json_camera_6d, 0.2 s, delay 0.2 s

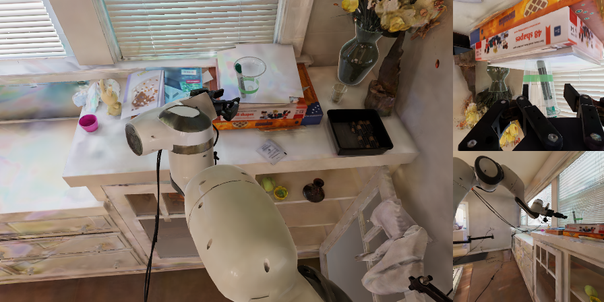R 7 -155 832, 57 -38 73, -79 -49 37, 55. Camera 1135, 1 -60 -80
{"arm": {"position": [0.007, -0.155, 0.832], "rotation": [-0.216, 0.784, 0.582, -0.792, -0.489, 0.366], "gripper": 0.055}}

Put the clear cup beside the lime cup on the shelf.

{"arm": {"position": [0.032, -0.181, 0.861], "rotation": [-0.215, 0.784, 0.582, -0.792, -0.489, 0.366], "gripper": 0.089}}
